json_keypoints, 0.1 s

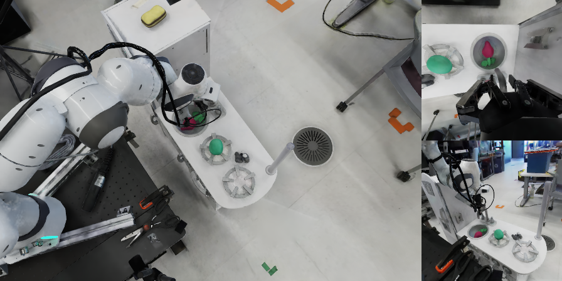R 650 160 140, 9 18 -98, 2 98 18, 46. Camera 386 -348 1366, 17 26 -95, 84 -55 0
{"arm": {"points": [638.5, 139.3, 257.9, 649.1, 128.1, 134.4, 650.2, 192.9, 146.2]}}

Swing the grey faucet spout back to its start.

{"arm": {"points": [640.0, 142.4, 249.4, 649.8, 130.6, 125.9, 650.3, 195.7, 137.4]}}
